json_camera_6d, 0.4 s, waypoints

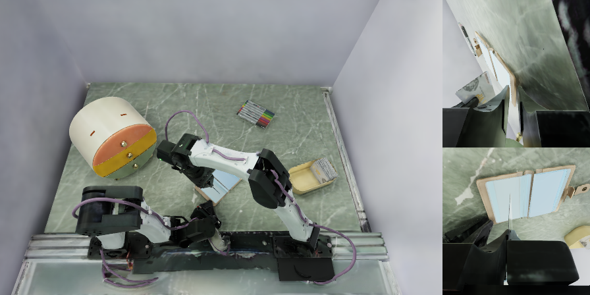R -43 126 942, 15 35 92, 68 -71 16, 1. L -41 210 964, 53 -22 82, -42 77 49, 12. Camera 948, 4 -52 -85
{"right": {"position": [-0.043, 0.126, 0.942], "rotation": [-0.715, -0.605, 0.350, 0.682, -0.714, 0.157], "gripper": 0.001}, "left": {"position": [-0.041, 0.210, 0.964], "rotation": [0.734, 0.603, -0.314, -0.421, 0.766, 0.486], "gripper": 0.012}}

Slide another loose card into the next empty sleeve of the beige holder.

{"right": {"position": [-0.043, 0.126, 0.942], "rotation": [-0.716, -0.605, 0.348, 0.681, -0.715, 0.157], "gripper": 0.000}, "left": {"position": [-0.038, 0.207, 0.966], "rotation": [0.735, 0.604, -0.308, -0.424, 0.764, 0.486], "gripper": 0.014}}
